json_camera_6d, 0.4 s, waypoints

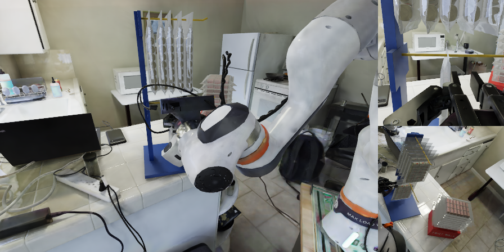R -30 -47 622, -21 -42 88, 98 -9 20, 21. Camera 466, 0 -91 -42
{"arm": {"position": [-0.030, -0.047, 0.622], "rotation": [0.006, -0.904, -0.429, 0.977, -0.087, 0.196], "gripper": 0.021}}

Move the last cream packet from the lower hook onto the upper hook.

{"arm": {"position": [-0.045, -0.043, 0.622], "rotation": [0.004, -0.905, -0.424, 0.969, -0.101, 0.224], "gripper": 0.021}}
